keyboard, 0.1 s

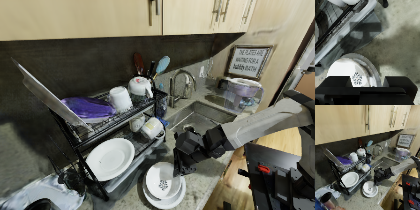R 73 524 279, -48 84 26, 87 41 28, 21. Camera 730, -1 51 86, 100 2 0

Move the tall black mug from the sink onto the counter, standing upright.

> r6 x1
